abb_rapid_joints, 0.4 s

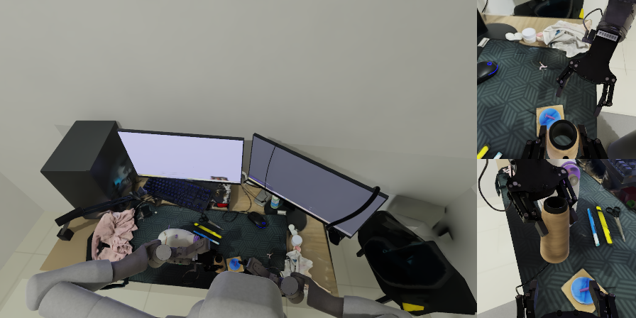R joints 42 64 -90 -129 44 11 -4, 274 12 103, 31 81 -49, 93 -36 0, 69. L joints 61 104 -27 -127 -57 -2 -22, 294 91 151, 15 -83 -54, -98 -18 0, 41. Camera -45 16 1168, 68 3 -73, 8 -100 3
T_ROB_R: MoveAbsJ [42.3,63.7,-90.0,-128.6,43.9,11.4,-3.9], vmax, fine, tool0;
T_ROB_R: g_MoveTo 68.8;
T_ROB_L: MoveAbsJ [61.4,104.3,-26.6,-126.8,-57.4,-2.4,-22.4], vmax, fine, tool0;
T_ROB_L: g_MoveTo 40.9;

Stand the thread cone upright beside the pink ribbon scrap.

T_ROB_R: g_MoveTo 70.2;
T_ROB_L: MoveAbsJ [64.1,109.5,-28.8,-126.4,-59.8,-3.1,-19.0], vmax, fine, tool0;
T_ROB_L: g_MoveTo 27.6;
